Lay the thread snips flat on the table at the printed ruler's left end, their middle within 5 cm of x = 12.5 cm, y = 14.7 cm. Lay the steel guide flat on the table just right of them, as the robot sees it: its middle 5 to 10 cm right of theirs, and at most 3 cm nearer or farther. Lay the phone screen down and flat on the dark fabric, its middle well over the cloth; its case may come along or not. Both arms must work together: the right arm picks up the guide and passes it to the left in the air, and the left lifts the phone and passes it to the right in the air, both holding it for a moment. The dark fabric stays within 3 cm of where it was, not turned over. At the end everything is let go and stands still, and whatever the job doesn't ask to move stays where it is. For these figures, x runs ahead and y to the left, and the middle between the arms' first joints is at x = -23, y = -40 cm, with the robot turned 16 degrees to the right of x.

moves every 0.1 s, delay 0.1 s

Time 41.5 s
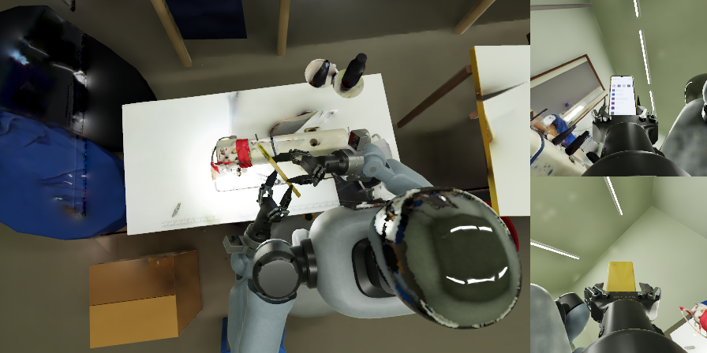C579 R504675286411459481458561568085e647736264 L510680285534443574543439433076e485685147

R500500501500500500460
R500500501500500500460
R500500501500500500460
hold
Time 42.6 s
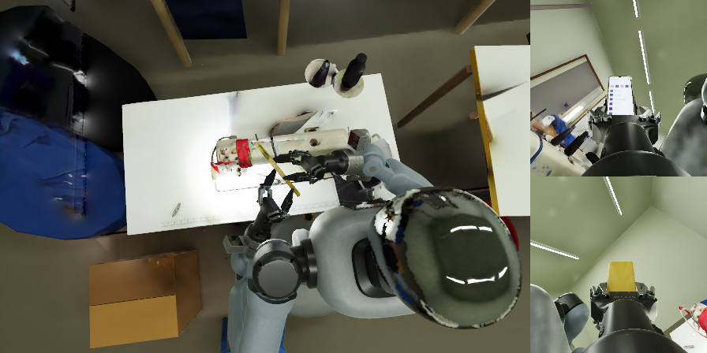C579 R504675286410460482459561567076e647736264 L510680285534442574542439433098e486685147

R500498498
R500498499
hold
hold
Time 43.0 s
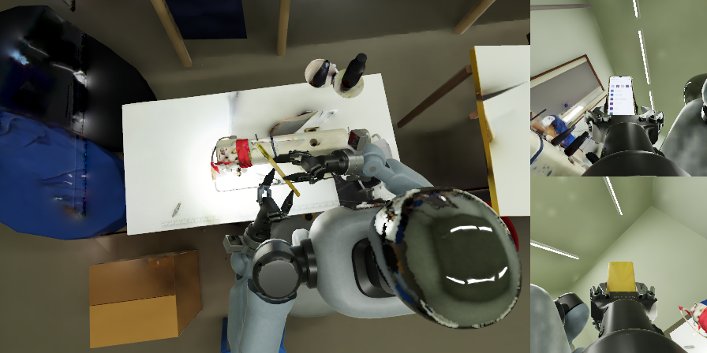C579 R504675286410460482459561567076e647736264 L510680285534442574543439433099e486685147

R501500499 L499503497
R503501500 L497505494
R507503501 L494511487
R509506502501500499490 L491516483
R513512501502500497490e521487500 L489522483498500504460e491485498
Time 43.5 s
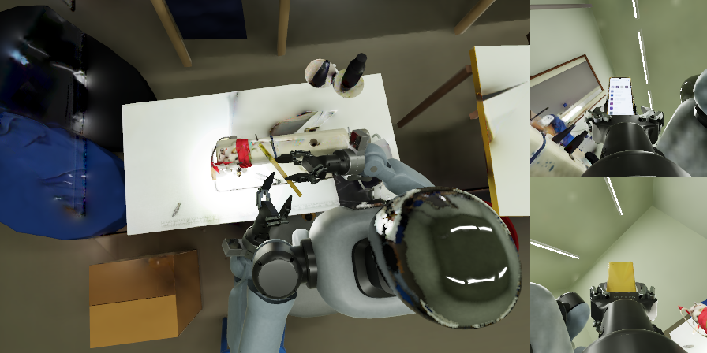C579 R506676286410460481459561568076e651734264 L508683280535441573542440432099e485683147

R516516501503501495490 L490524485497501507460e486486500
R519522500505501492490 L492526490496503511460
R522525498506501491490 L493527495496504514475
R523528498507501490490 L495527498496505517487
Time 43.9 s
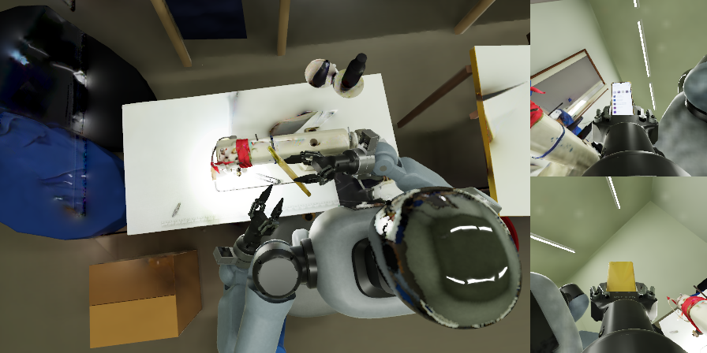C579 R513684286406471480466560572076e661727262 L505693276545450574548443433052e480678147

R523528498507501490490 L495528499496505518495
R523528498507501490490 L494528500495505518500e474488507
R523529498506501489490 L494528500495505518500e473486508
R523528498506501489490 L495527499495506519500
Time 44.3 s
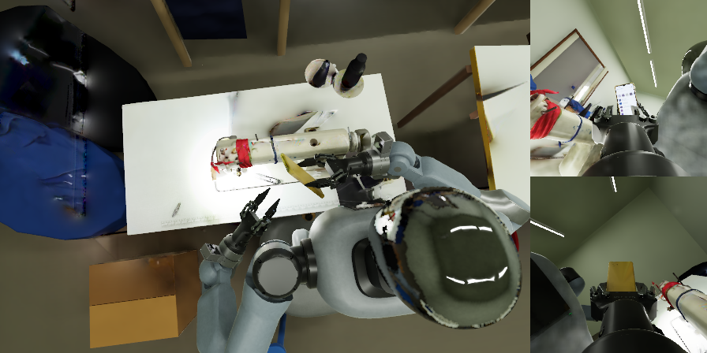C579 R522696286403487480476557579076e673715259 L503704276561468572556452432047e471675149

R522528498507501490490 L494527500495506518500
R522528498507501490490 L494527500495505518500
R523528498507501490490 L494527500496505518500
R523528498507501490490 L494526499496505518500e482486508
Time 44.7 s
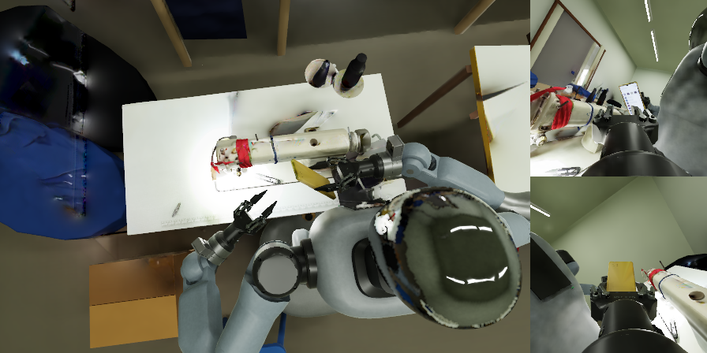C579 R531707285402503481485551585076e683702256 L502716276573490568561463430047e464671152

R523529498506501489490 L494526500495506518500e482486508
R523529497506501489490 L495526500495506518500
R523528498507501490490 L496525501496506518500
R523528498507501490490 L498524503496506517500
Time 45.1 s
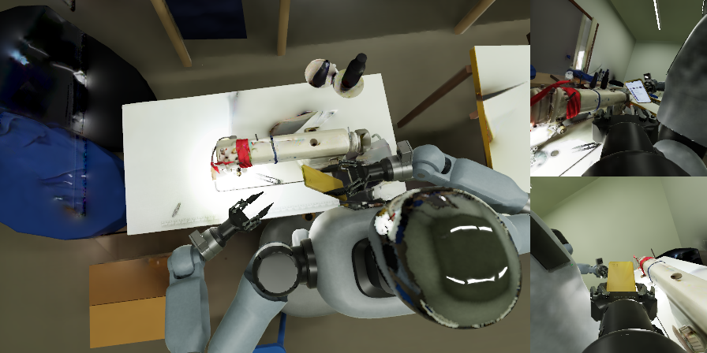C579 R541718284403520483493544590076e689688254 L499727276577515562563475427047e458667155

R523529499506501489490 L500523506496506517500
R523529498506501489490 L502522508496506518500
R523529499507501489490 L503521510496506518500
R522529498507501489490 L504520511496506517500
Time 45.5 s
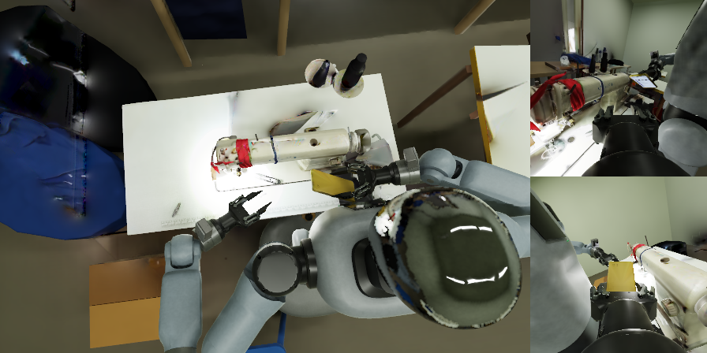C579 R550730284407536488501535594076e693674253 L498738279575539554563486423047e452666159

R522530498506501490490 L504520511496506517500
R522530498506501490490 L504521510497507517500
R522531500506501489490 L505521510497507517500
R521530500506501489490 L504521511496506517500
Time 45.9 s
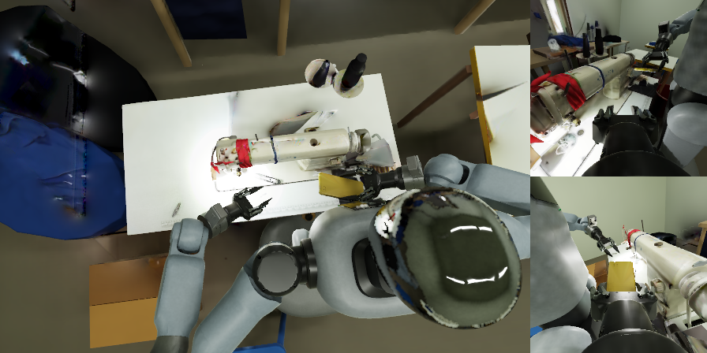C579 R557740285413548493506526596076e694664253 L498747282568557546559495419047e444665165

R521530499506502490490 L505519512496506517500
R522531499506502490490 L505519512497507517500
R522531498506501489490 L505520512497507517500
R520529499505501490490 L505519510496506516500
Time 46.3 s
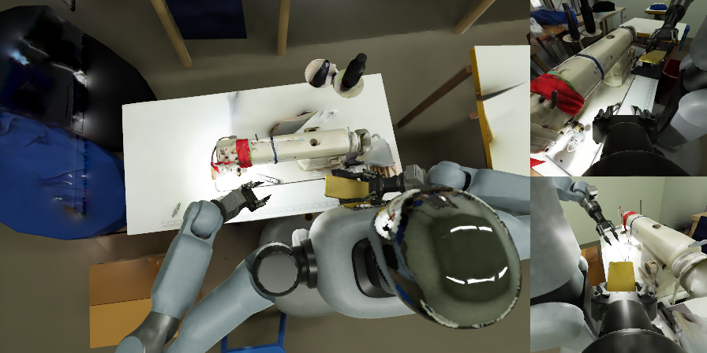C579 R567753285422563501512513599076e694658254 L498758288552578536551505414047e431665181

R517524498504501492490 L505516508497506514500
R515520499504501493490 L504512507498505511500
R513517499503501494490 L504510505498504508500
R510513499502500495490 L503508504499503507500
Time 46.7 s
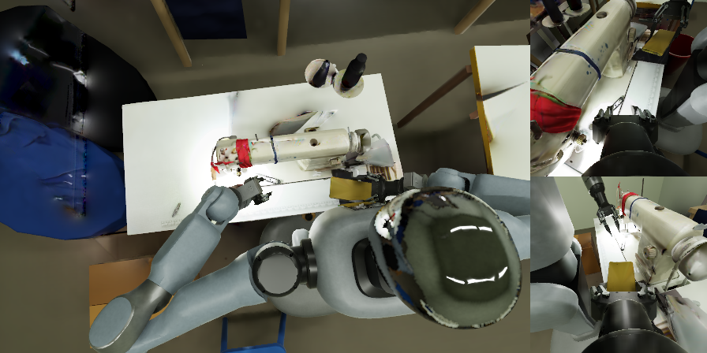C579 R572761285428569506513506599076e694657254 L499763290541586530545510411047e423665196

R508511499502500496490 L502507503499502506500
R507509500502501497490 L503505502499502504500
R506508498 L502504502499502503500
R505507498500500498490 L501503502499501503500
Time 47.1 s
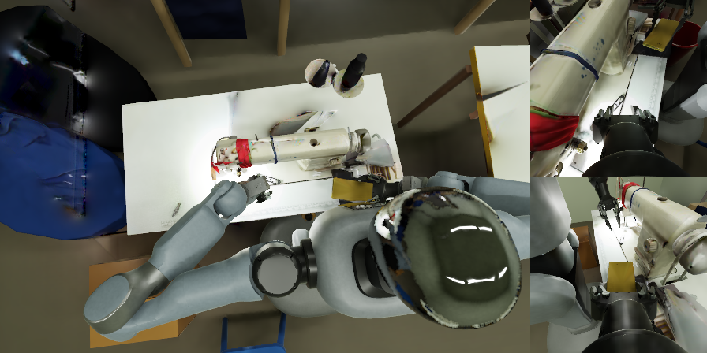C579 R575764285431572508514502599076e694657254 L500766292534590527541512410047e419664207

R505507500501500497490 L501503503499501503500
R505507501 L501503502500501503500
R504506500501501498490 L500504502500501503500
R504506499 L501503501
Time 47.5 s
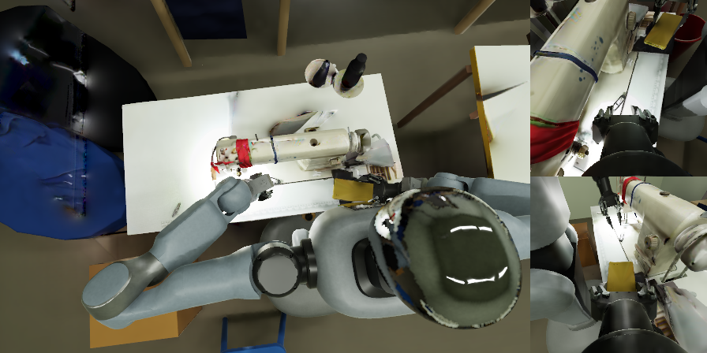C579 R576766285433574509514501599076e694657254 L500767293531591527540513409047e418663212

R503504499
R501502499
hold
R501501500
R502502500
R502501500
hold
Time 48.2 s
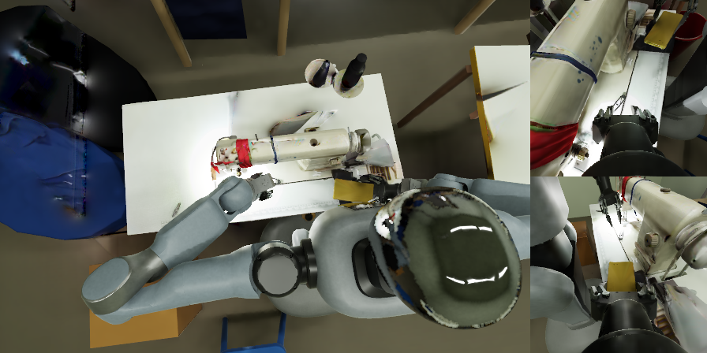C579 R577767285434575510515500599076e694658254 L500768293530592526540513409047e417663214

hold
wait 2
R500502499 L501503501
R500504499 L502506503
R500508500 L504513505
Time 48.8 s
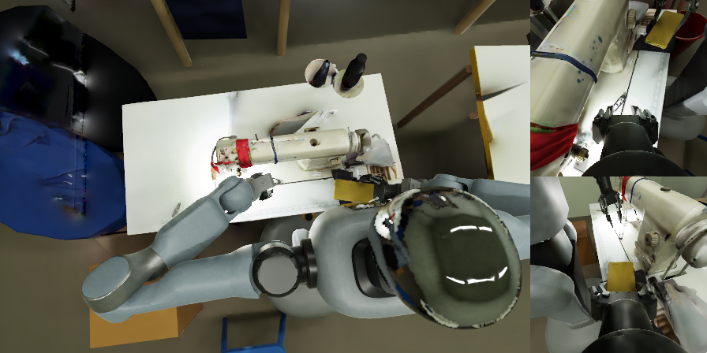C579 R577768285434575510515500599076e694658254 L500769294530592526540513409047e417663217

R500510501 L505518507500501501500
R500507500 L503513504
R500507499 L503511504
R500508499 L504511505
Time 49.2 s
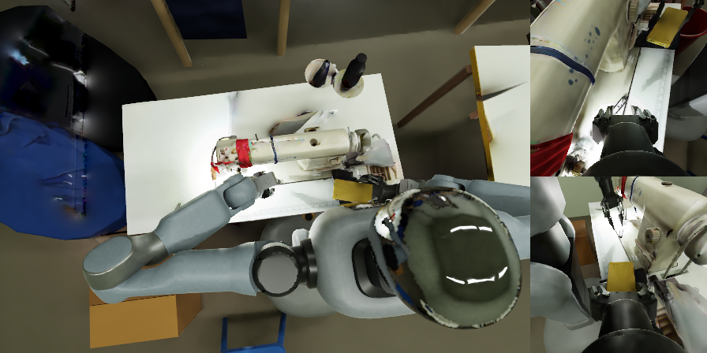C579 R577770285434575510515500599076e694661253 L502774296529592526539513409047e416662226

R501509499 L504512504
R501507500 L503509502
R500506499 L502508502
R500506499 L502507502
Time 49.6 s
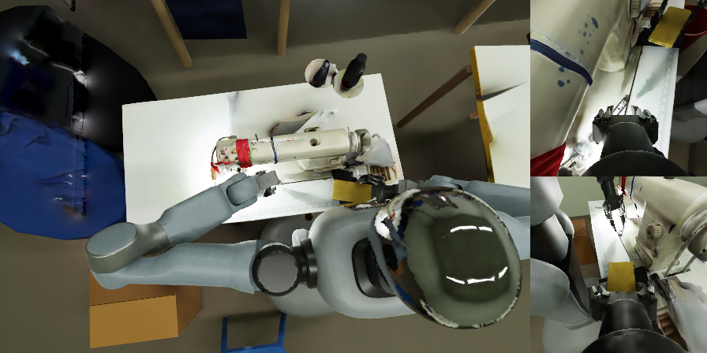C579 R577773285434575510515500599076e694664252 L503778297529592526539513409047e416662234

R500506499 L502506502
R501506500 L503506501e501495515
R500505499 L502504501e501494514
R500504499 L501502503
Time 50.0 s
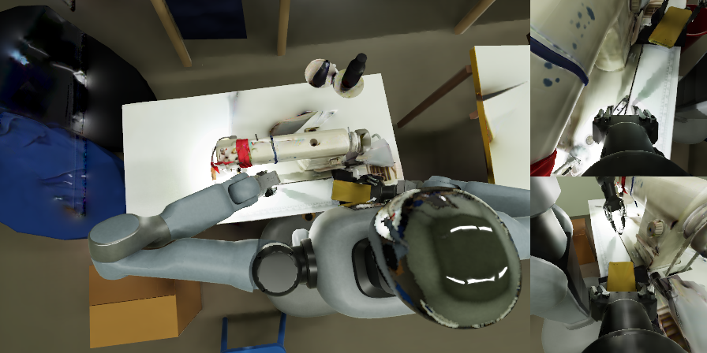C579 R577775285434575510515500599076e694667252 L504781297529592525539513409047e416661238

R500504499 L501503504
R500503499500499500519 L501503502500500500460
R500502499500499500519 L499502500499500500460
R500501500500500500517 L498501499499500500463
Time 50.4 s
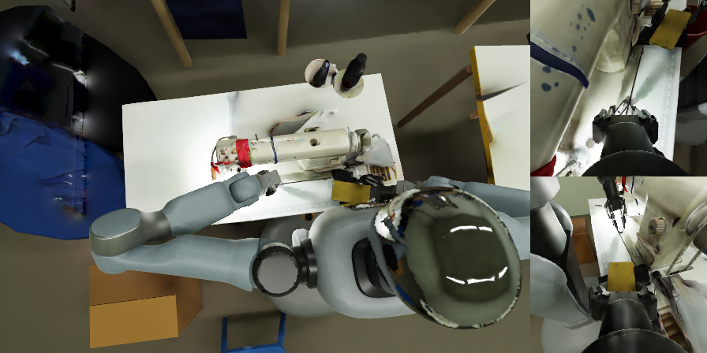C579 R577776285434574510514500599088e694668252 L505781297530592525539512408022e417660241

R501501500500500499507 L497500503501500500479
L497500503501499501480
L497500503501499501480
L497500503501500501480
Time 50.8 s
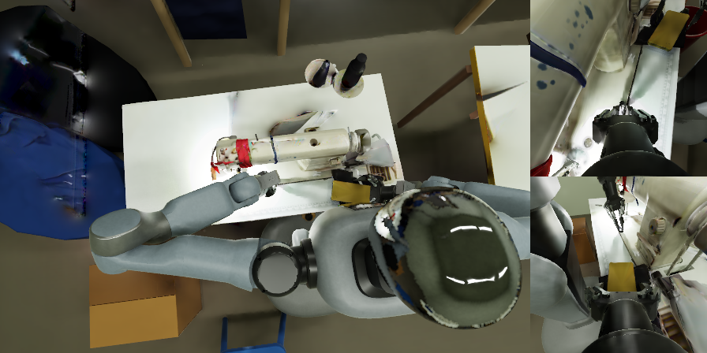C579 R577776285434575510514500599094e694668252 L505781297530592525539512409021e417660241

L497500503
L497500503
L497500503
L497500503
L497500503
L498500503
L498500503
L498500503
L498500503
L498500502
L498500502
L498500503
L498500503
L498500502
R502497500 L498500502
R505493499 L498499502
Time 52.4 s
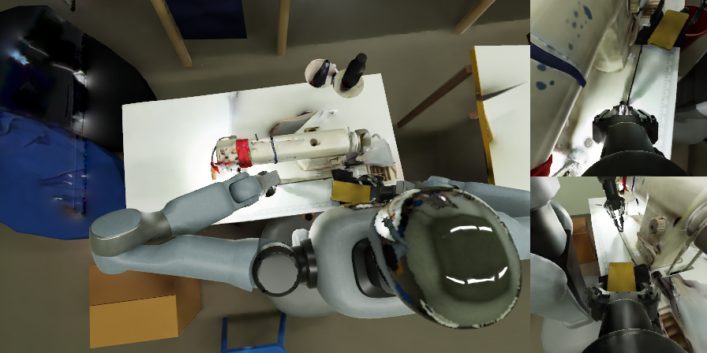C579 R577776285435575509514500599094e694665252 L505781297530592525538512408021e417660240

R511485499 L498498502
R515480498 L499497502
R518476497 L500496501
R518476496 L501495501e500493502
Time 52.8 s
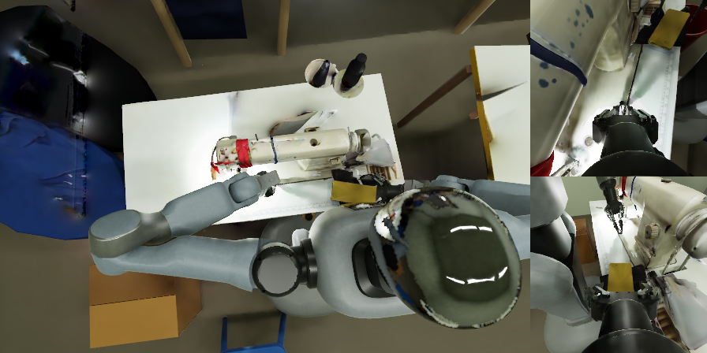C579 R582768285434575510514500599094e693652255 L504781297529592525539512409021e417660240

R513484496 L502496500e501492504
R511486498 L507495493
R510486498 L508494490
R510487499 L509493489
